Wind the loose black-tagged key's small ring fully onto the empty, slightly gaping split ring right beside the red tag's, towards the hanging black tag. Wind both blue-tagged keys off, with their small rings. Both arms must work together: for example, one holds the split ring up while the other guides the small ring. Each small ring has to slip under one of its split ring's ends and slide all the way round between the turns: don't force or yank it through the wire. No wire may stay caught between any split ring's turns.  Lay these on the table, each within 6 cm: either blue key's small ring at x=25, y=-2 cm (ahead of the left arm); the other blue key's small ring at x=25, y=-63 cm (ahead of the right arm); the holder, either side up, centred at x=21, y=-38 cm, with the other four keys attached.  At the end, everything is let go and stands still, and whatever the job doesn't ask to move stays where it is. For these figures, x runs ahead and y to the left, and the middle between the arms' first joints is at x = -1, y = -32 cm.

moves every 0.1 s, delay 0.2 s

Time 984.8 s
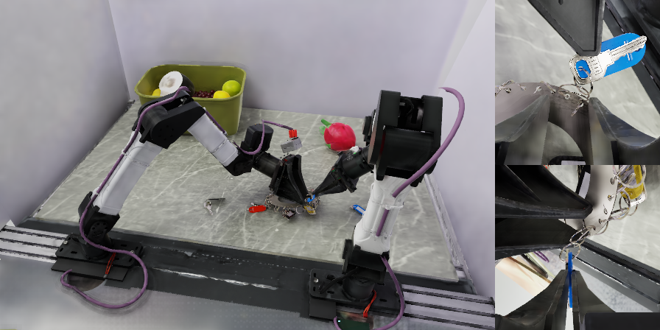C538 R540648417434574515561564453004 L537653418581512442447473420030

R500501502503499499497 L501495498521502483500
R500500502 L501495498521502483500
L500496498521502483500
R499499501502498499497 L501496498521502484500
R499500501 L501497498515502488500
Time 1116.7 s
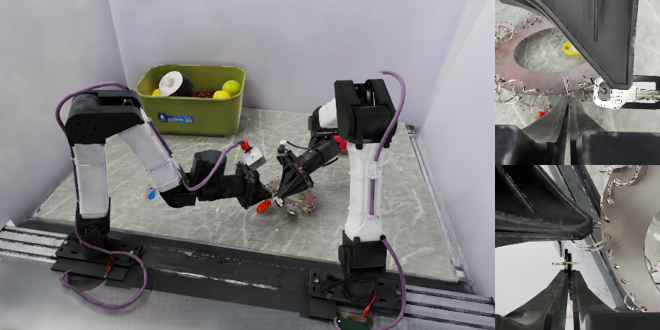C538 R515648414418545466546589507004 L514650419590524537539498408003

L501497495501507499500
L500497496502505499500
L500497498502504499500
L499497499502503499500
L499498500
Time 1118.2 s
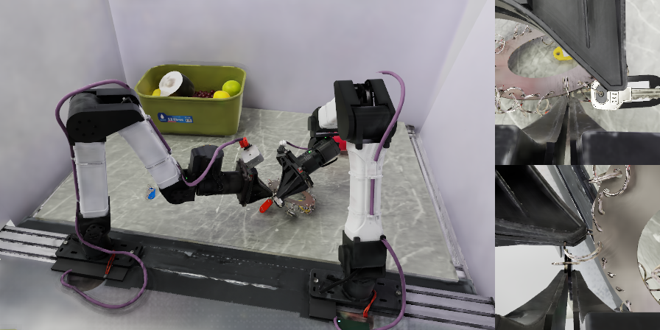C538 R515649414418545465546589507004 L514649419593522528530498404003

hold
R498500500 L499501500500503500500
R497501501 L499501500500506501500
R496502501 L500501500500510501500
R496502501 L500501499500512501500
R496502501 L502501496500513501500
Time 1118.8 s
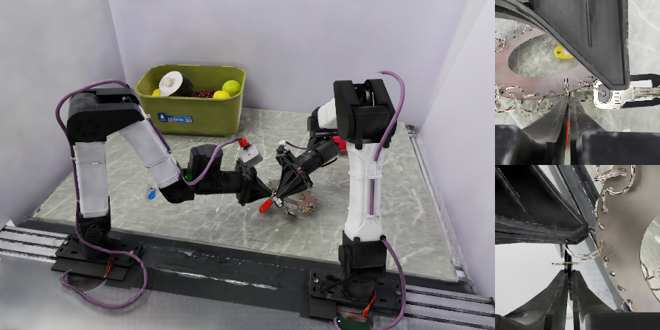C538 R514649414418545466545589507004 L513649420594522527528498404003

R496502501 L503502494500514501500
R497502501 L504502493499511501500
R498502501 L504502494499508501500
L505502495499506501500
L505503496500504501500
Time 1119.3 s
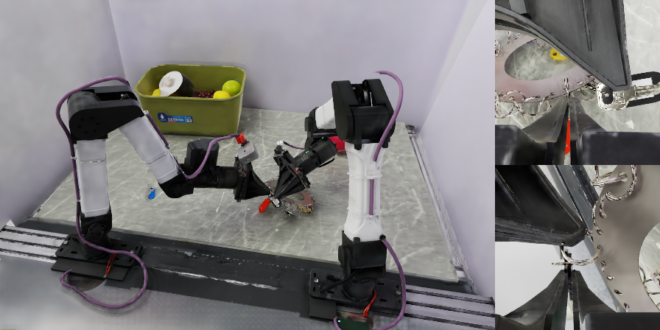C538 R513649414418545466545589507004 L512649420596522516517498401003

L505503498500503502500
L504503499
L504503500
L503503500
L501504500
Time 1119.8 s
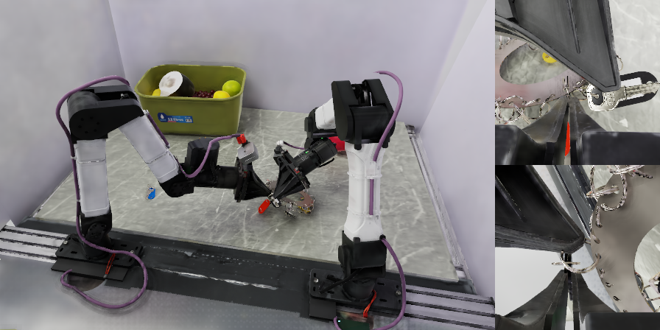C538 R513649414417545466545589507004 L513648419597521512513498401003

L500505500
L500505500
L500504501
L500503501
L500502500
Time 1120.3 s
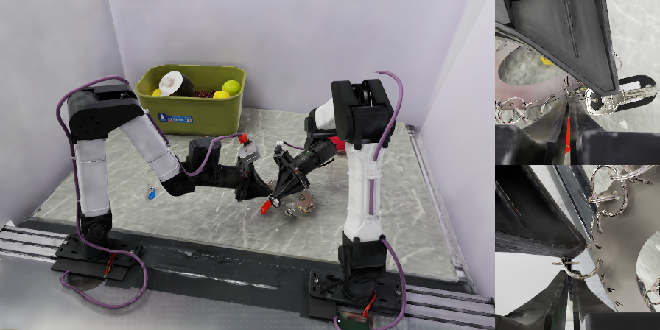C538 R513649414417545466545589507004 L514648419597522511512498401003

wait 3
R501501501
R501502501
R502502502
R502503503
R502502503
R502502503
R502501503
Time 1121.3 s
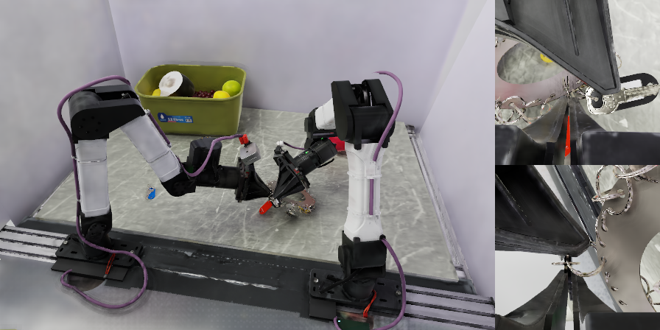C538 R513650414417545466545589507004 L514649419597523511512498401003

R502501503
R502501503
R502500503
R502500503
R501499502
hold
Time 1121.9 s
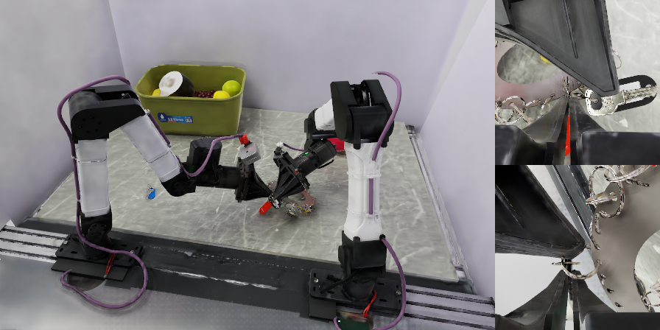C538 R513650414418545465546589506004 L514649419597523511512498401003

hold
hold
hold
hold
R501500501
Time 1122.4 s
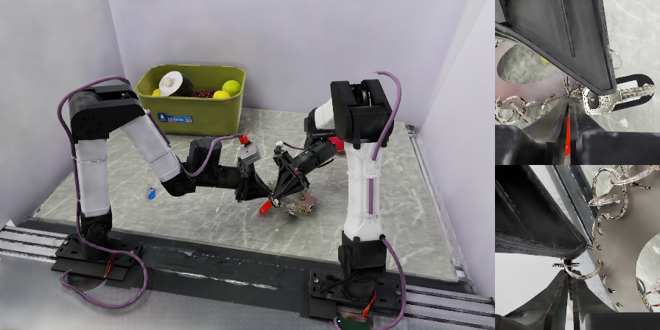C538 R513650415418545465545589507004 L514649419597523511512498401003

R502500501
R502500502
R502501501
R502501501
R502501500
R502501500
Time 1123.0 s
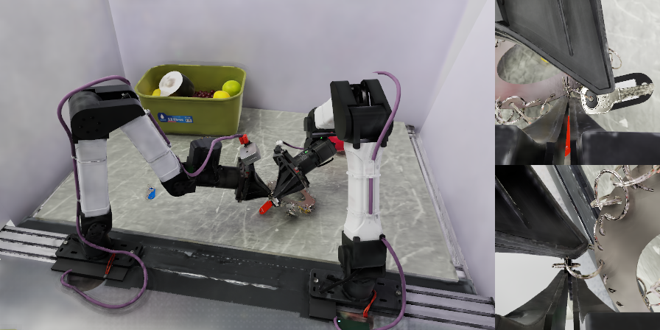C538 R513650415418544465545589507004 L514649419597523511512498401003

R502501500
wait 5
R501501501
hold
R501500502
hold
hold
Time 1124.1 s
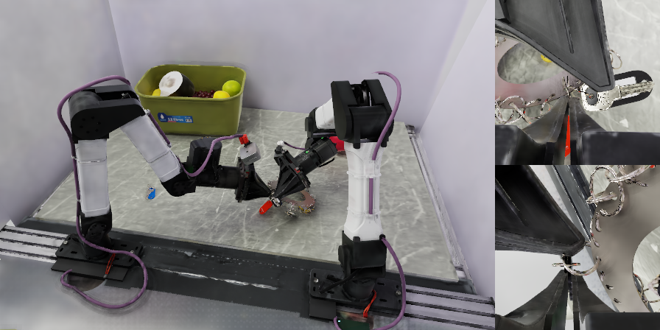C538 R513650415418545465545589507004 L514649419597523512512498401003

hold
hold
hold
hold
hold
hold
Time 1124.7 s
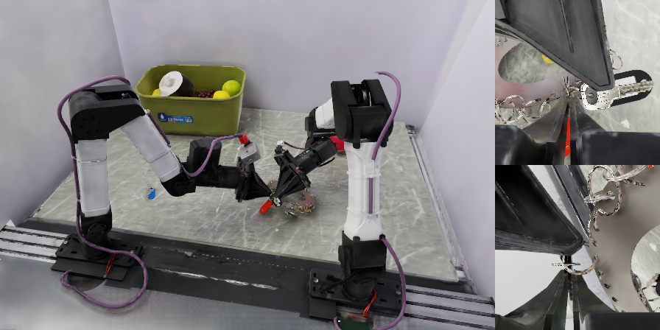C538 R514650415418545465546589507004 L514649419597523512513498401003

hold
hold
R499499501
R499499502
R498498502
R498499502
R498499502
R499499501
R499499501
R499499501
R499499501
R499500501
R499499501
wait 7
R499499502
R499499503
R499499503
R499499503
L500501498
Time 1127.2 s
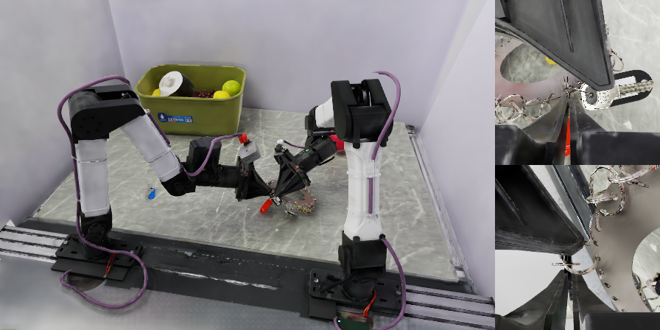C538 R514649416418545465546589507004 L513649420597522513514498401003

L500501498
L500501498
L500501498
L500501498
L500501498
L500501498
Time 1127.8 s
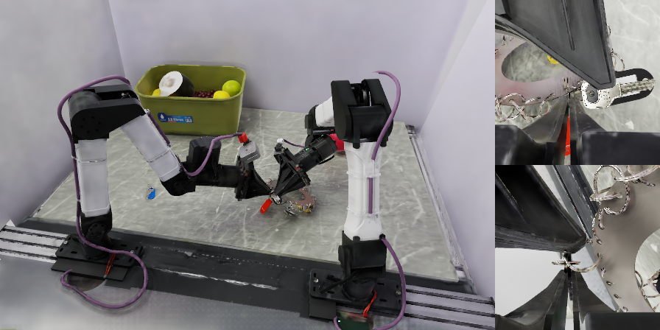C538 R514649416418545465546589507004 L513649421597522513514498401003

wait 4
R500500499
R500501498
R500501496
R500501495
R500501494
R501501492
R501501493
R500500493
R500499494 L501497501
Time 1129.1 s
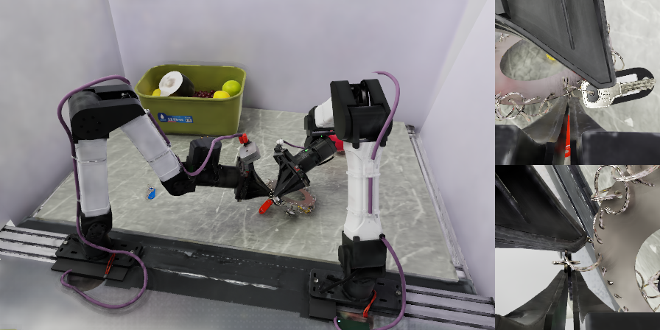C538 R513650416418545465546589507004 L513650420596524513514497401003

R500499495 L501497501
R501498495 L501497501
R501498495 L501497501
R501498495 L501497501
R501497496 L501497502
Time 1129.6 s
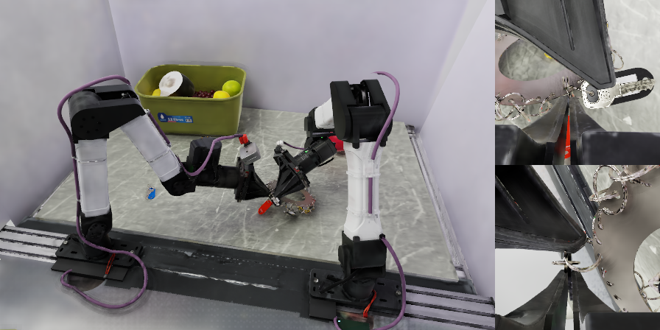C538 R513650416418545465545589506004 L513650420596524512513497401003

R501497498 L500497504
R501498498 L500497504
R501499498 L500498504
R501499498 L500498504
R501499498 L500498503
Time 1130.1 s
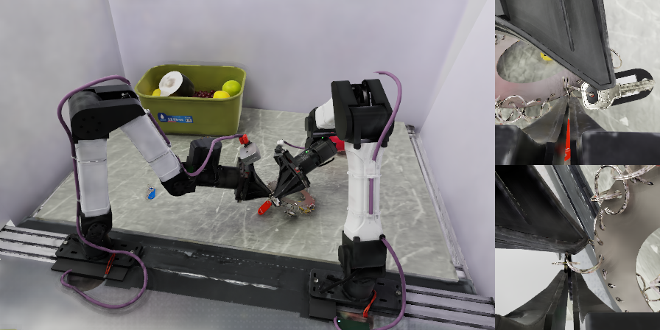C538 R513650415418545466545589508004 L513649419597523511512497401003

R501499498 L500499503
R501499498 L500499503
R501499498 L500499503
R500500498 L500499503
L500499503
L500499503
L499500503
L499500503
L499500503
L499500502
hold
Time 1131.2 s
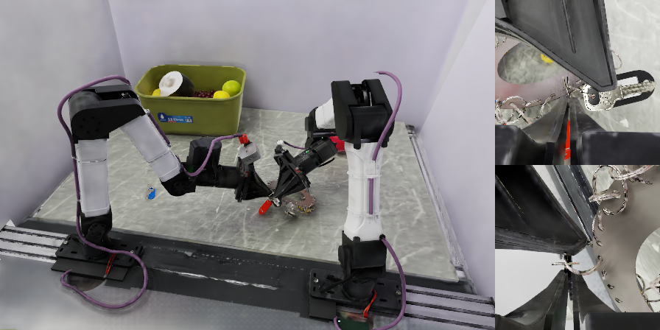C538 R513649415418545465545589507004 L514649419597523511512497401003

hold
R500500500
R500500501
R500500502
R500500503
R502500503
R503499503
R504499503
R505499504
R506499504
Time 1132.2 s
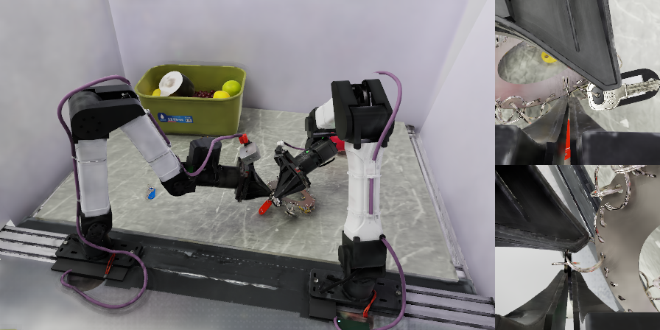C538 R513649414418544465545589505004 L513649419597523511512498401003

R506499505
R506499506503499500497
R506500506503499500497
R506500506503498500497
R506501506503498500497
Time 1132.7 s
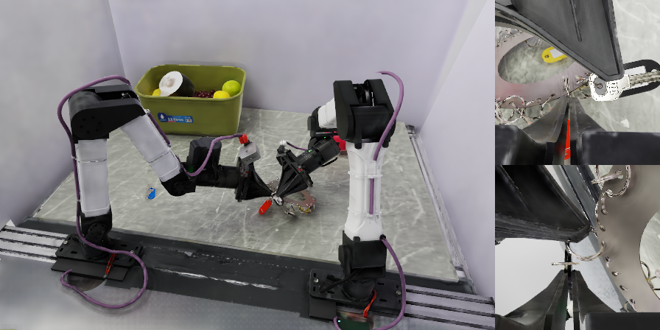C538 R515648414417544465545589504004 L513649419597523512512498401003

R506501507503498499497
R506502506
R506503506
R506504506
R506504506
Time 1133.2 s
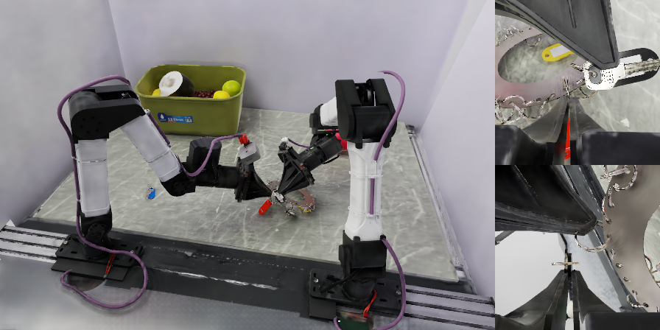C538 R516646415417543466544589505004 L513649419597523512512498401002

R506505505
R505506504
R505507504
R504507504
R504507504
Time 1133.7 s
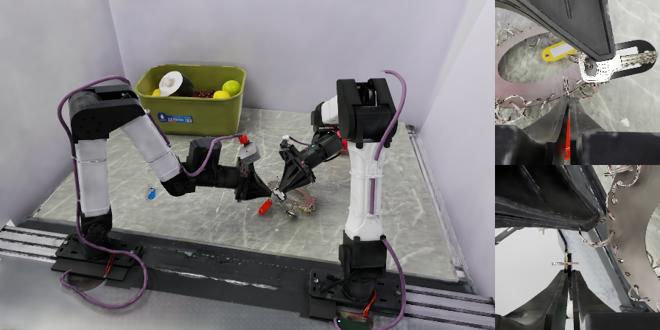C538 R516645416416544466544589506004 L513649419597523512512498401002

R504507503
R503505501
R502503500
hold
hold
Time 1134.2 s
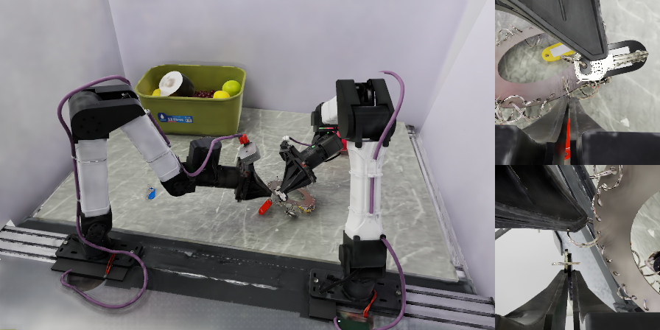C538 R517647417418545465545589507004 L513649419597523512512498401002

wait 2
R499500498500501498497
R498500495500501496497
R497501493500501495497
R497500491501501493497
R496501494503501493497
R494502496504501493497
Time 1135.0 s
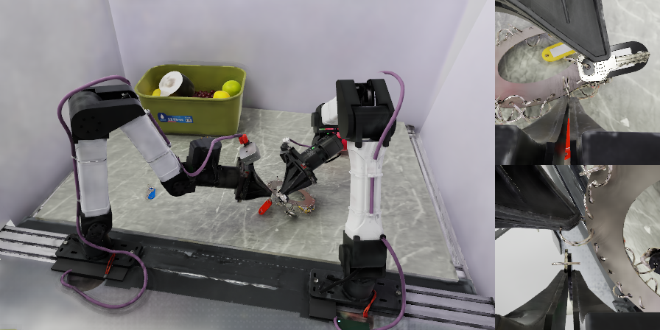C538 R518648416419547465548588506004 L513649419597523512512498401002

R492504497504501494497
R491506498503501494497
R492506499503501494497
R492506499503501494497
R493504499503501496497
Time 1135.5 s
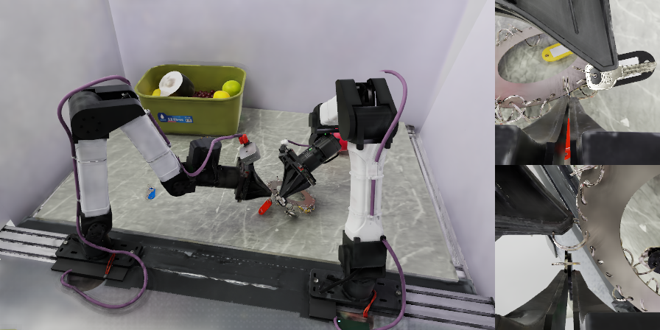C538 R517650415422552466554584506004 L513649419597523512512498401002

R495501499503501497497
R496499500503501499497
R496498499503501499497
R496498499503501499497
R496498498503501499497
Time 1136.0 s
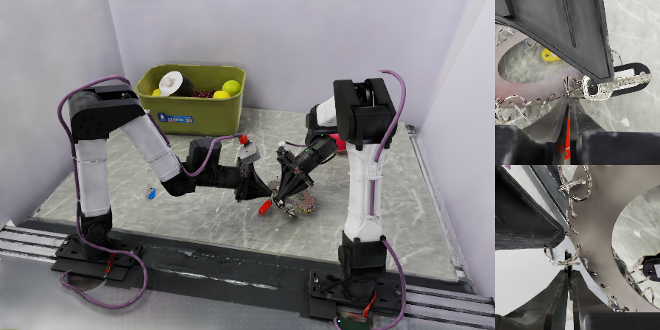C538 R516652415424555466557582506004 L513649419597523512512498401002

R497497499
R498498500
hold
hold
hold
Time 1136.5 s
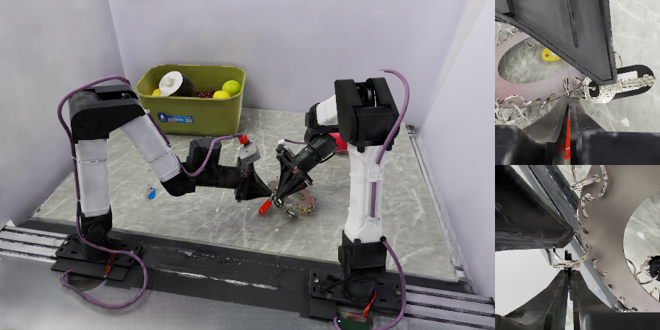C538 R515651415424557469558581508004 L513649419597523512512498401002

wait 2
R498502499
R497503499
R495504499
R495504500
R496502502
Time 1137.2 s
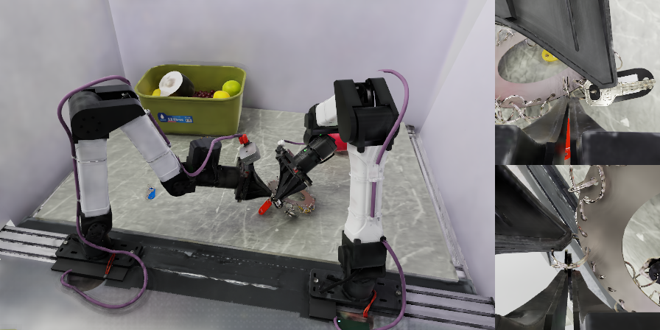C538 R514651415424557468558581508004 L513649419597523512512498401002

R498501503
R499501505
R499500506
R502499507
R504498508
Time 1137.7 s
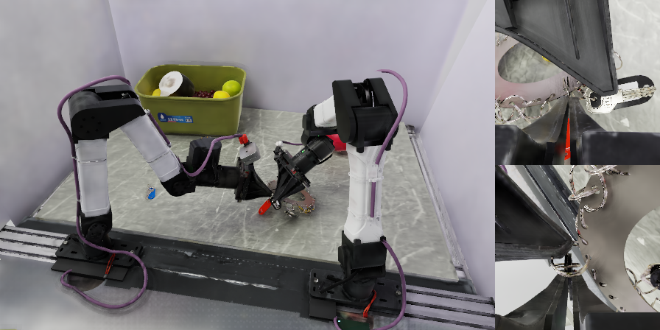C538 R514652415425557468558581508004 L513649419597523512512498401002

R506497508
R508497506
R510498504
R511498504
R511498505
R510498506
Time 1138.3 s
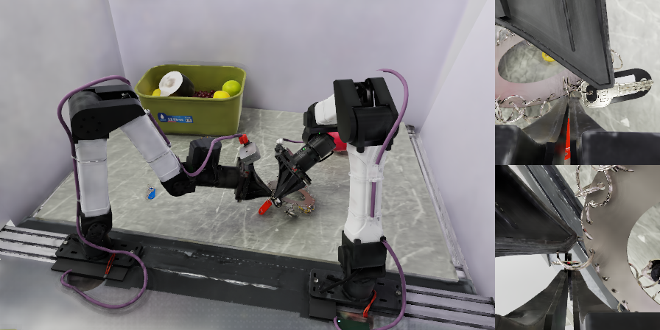C538 R514650415425558469558581509004 L513649419597523512513498401002

R510499506
R509499506
R509500506
R508500506
R508500505
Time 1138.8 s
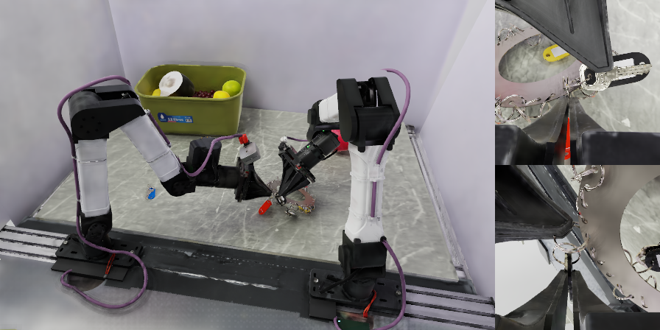C538 R517649416425558469558581509004 L513649420597523512513498401002

R507500505
R507499506
R507499507
R506500506
R506501504
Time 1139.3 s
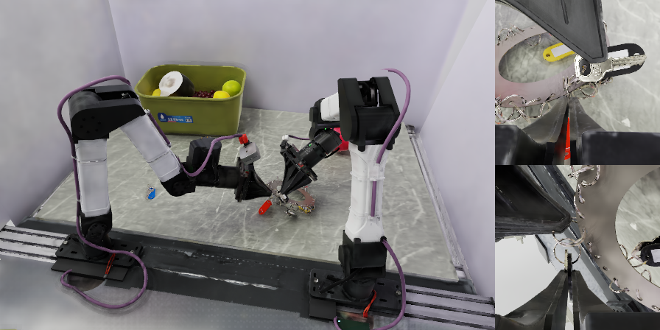C538 R518649418425558469558581509004 L513649420597523512513498401002

R505501502
R504501503
R504502503
R504502503
R504502502
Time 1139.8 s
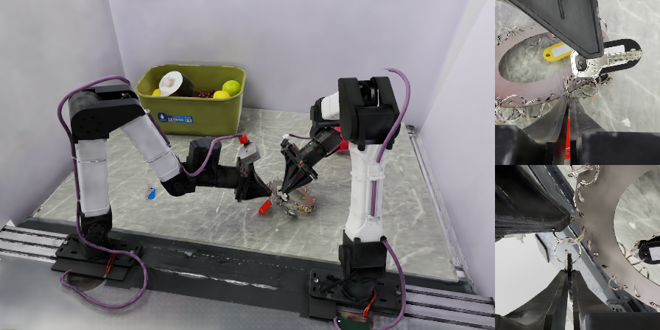C538 R519648418425558469558581509004 L513649420597523512513498401002

R503500501
hold
hold
hold
hold
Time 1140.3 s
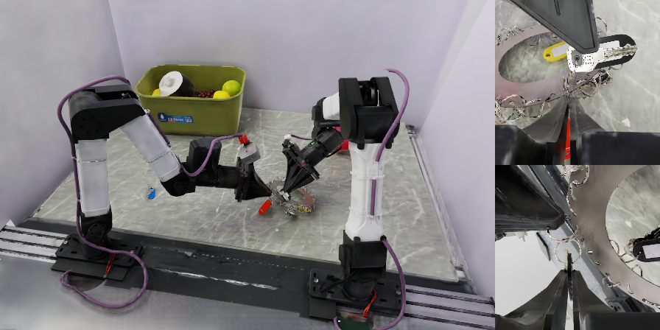C538 R520649419424557468558581508004 L513649420597523512513498401002

hold
R499501501
R499501502
R499501503
R498500504
R498500504
R498500504
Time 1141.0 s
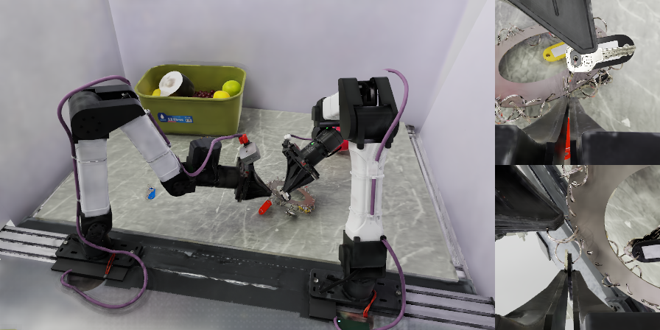C538 R520649419424557468558581508004 L513649420597523512513498401002

R498500502
hold
hold
hold
hold
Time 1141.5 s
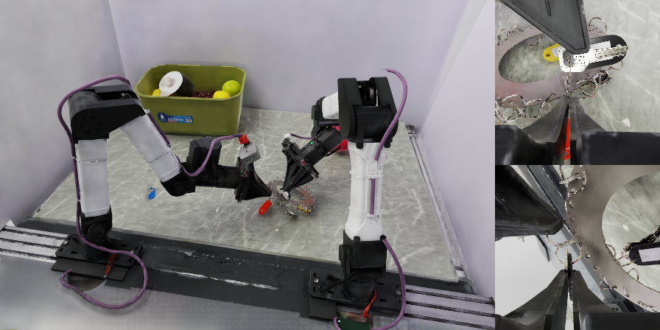C538 R520649421424557468558581509004 L513649420597523512513498401002

hold
R501498501
R503497501
R504497501
R504497500
R504498501
R504499503
R503500502
R503500501
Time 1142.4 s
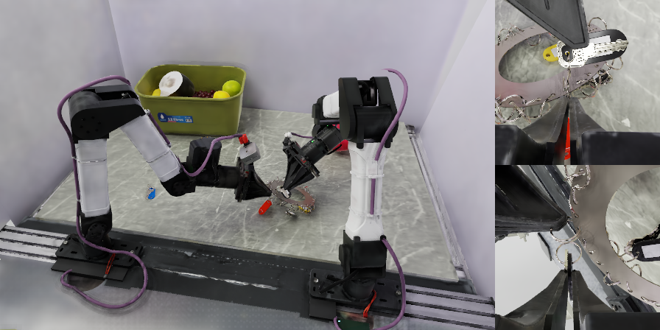C538 R520648421424557468558581508004 L513649420597523512513498401002

R502500500
R502500500
R502501500
R502501500
R502501500
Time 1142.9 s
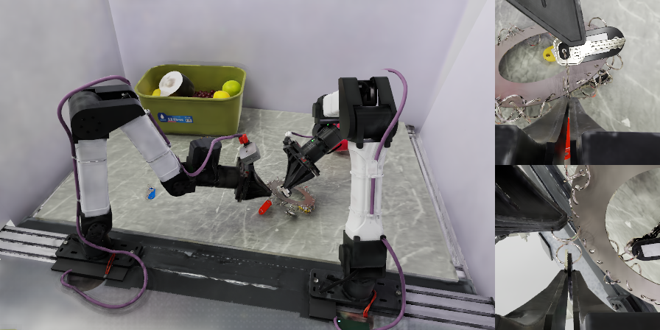C538 R520648421424557468558581507004 L513649420597523512513498401002

hold
hold
hold
hold
R500500501
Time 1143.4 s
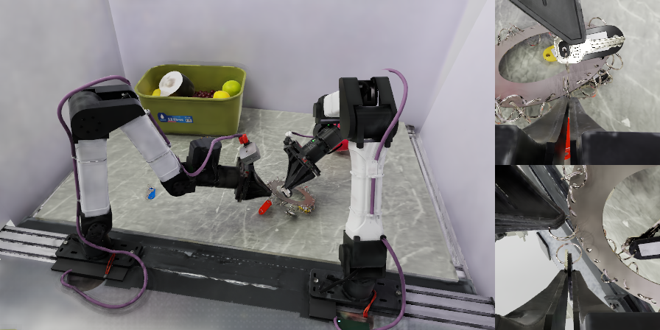C538 R521648421424557468558581508004 L513649420597523512513498401002

R499500502
hold
hold
hold
hold
hold
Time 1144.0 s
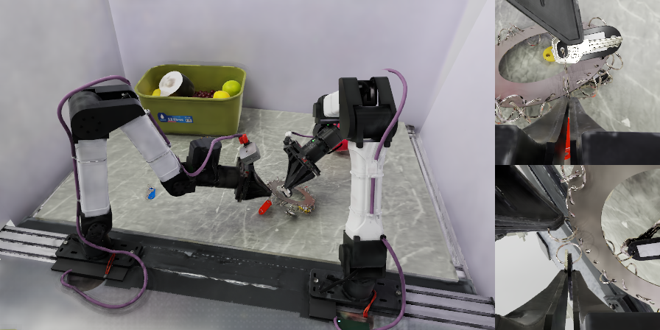C538 R521648422424557468558581508004 L513649420597523512513498401002

hold
R499500500
R498500499
R497501499
R497501499
R496501499
R495501499
R495501499
R495502499
R495501499
R496501499
R496501499
R496501499
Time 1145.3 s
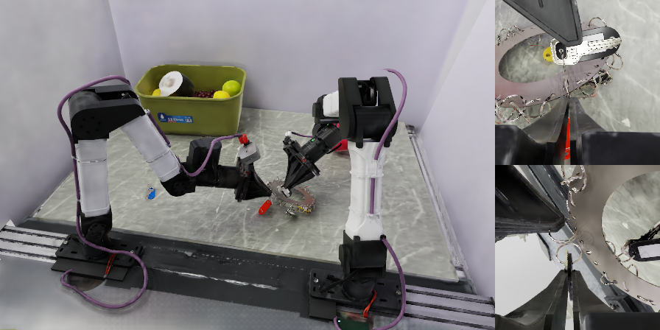C538 R520648422424557468558581508004 L513649420597523512513498401002

R496501499
R497500498
R497499499
R498498499 L501498501
R498497500 L502497501
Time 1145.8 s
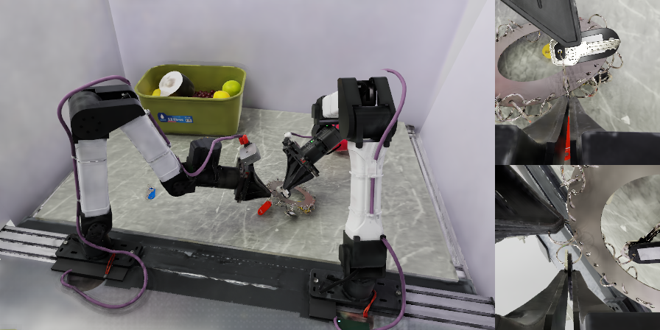C538 R520649422425558468558581508004 L513650419596524512513497401002

R498497499 L502497501
R498497499 L502497501
R498497499 L502497501
R498497500 L502497501
R499497500 L502497500
R502498501
R503499502
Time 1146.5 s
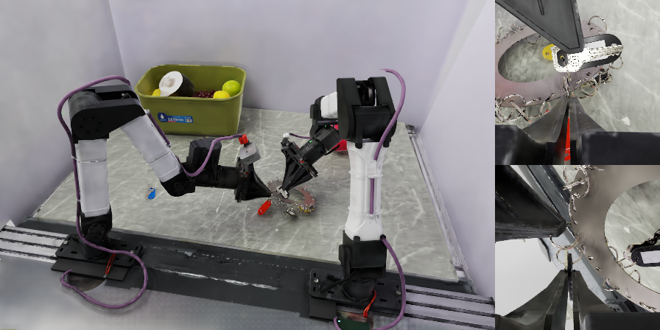C538 R519649421425557468558581508004 L513649419597523512513498401002

R503499502
R503499501
R502499501
R503499501
R504498502
R505498502
R505498502
R504498504
R503499506
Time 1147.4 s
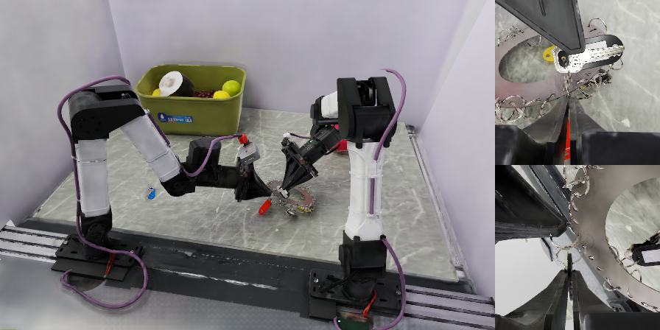C538 R519648421424557468558581507004 L513649420597523512513498401002

R502500506
R502501504
R502502502
R502503502
R502503502
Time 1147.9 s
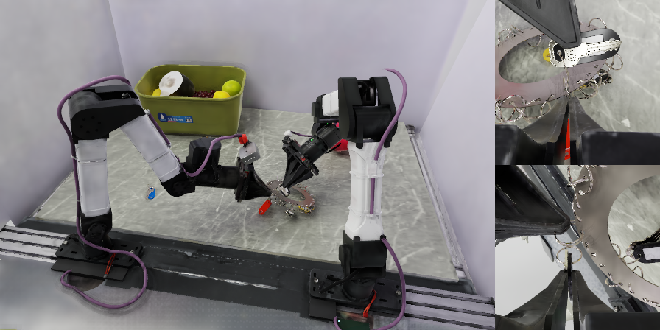C538 R520647422424557468558581507004 L513649420597523512513498401002

R502503502
R502503502
R502504501
R501504500
R501504499
R501503499
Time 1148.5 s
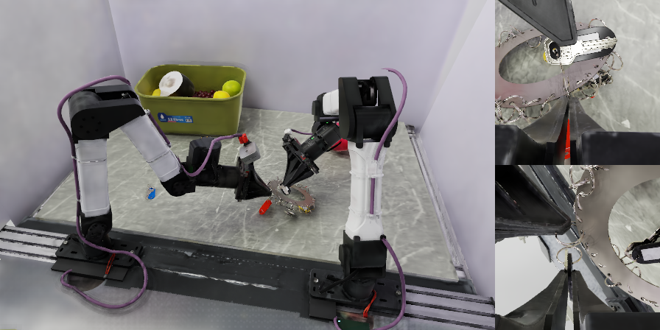C538 R520647423424557469557582509004 L513649420597523512513498401002

R501502499
hold
hold
hold
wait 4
L501501501
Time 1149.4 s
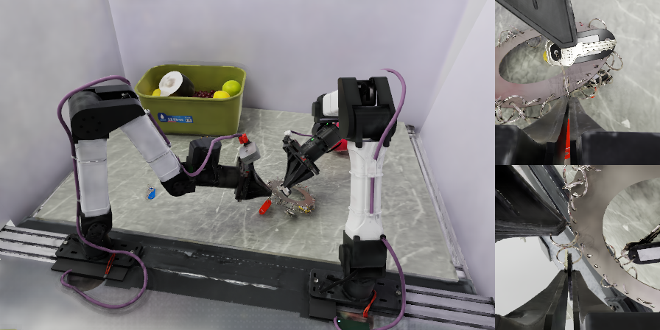C538 R520648423424557468558581508004 L513649420597523512513498401002

L501500501
L502500501
L503500501
L502499501
L502499501
L501499501
hold
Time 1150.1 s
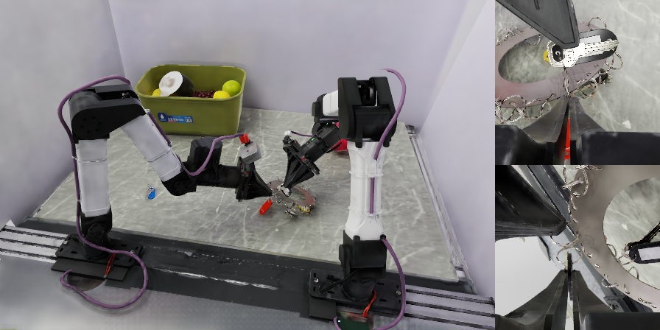C538 R520648423425557468558581508004 L514649420596523512513498401002

L501499501
L501498500
L501498500
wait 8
L498500498
L497500498
L496500498
L496499497
L496499496
L496498496
L495497496
L495498496
L495498496
L495498496
L495498497
L495498496
L495498497
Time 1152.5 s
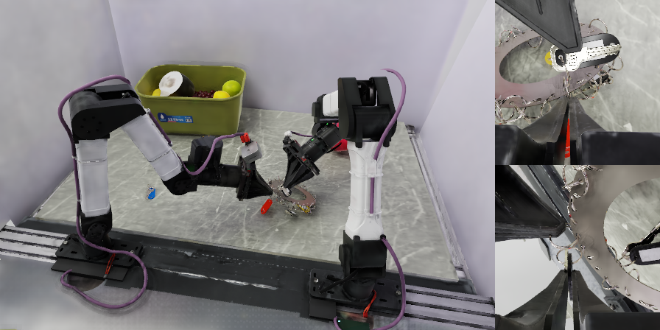C538 R520648423425557468558581508004 L514649420597523513513498401002

L497499497
L498501498
L499503498
L499504498
L500503499
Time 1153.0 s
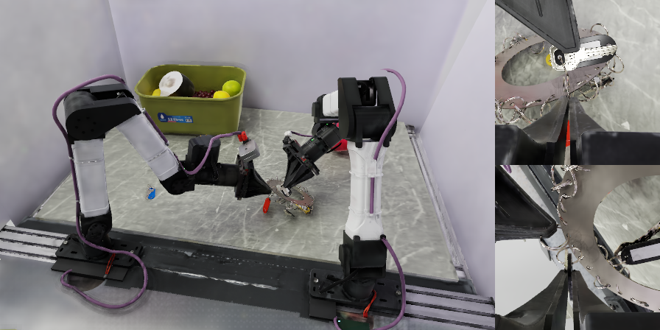C538 R520648423424557468558581508004 L513647420597522513514498401002

L500502499
hold
hold
hold
hold
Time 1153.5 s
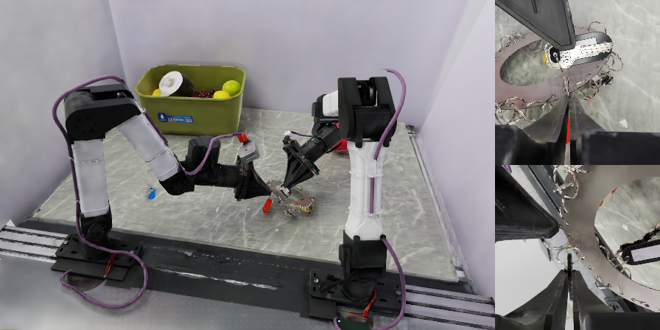C538 R520648423424557468558581508004 L513648419597523512513498401002

L501500502
L502500502
L502500502
L502499502
L503499502
L503499502
L503498502
L503498502
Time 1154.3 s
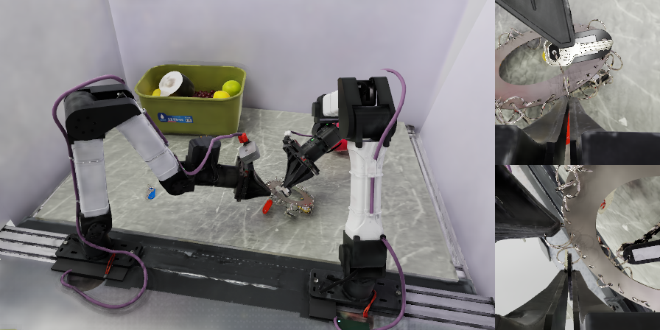C538 R520648423424557468558581508004 L513648419596523512513498401002

L503498502
L503498502
L502498502
L502499501
L501501501
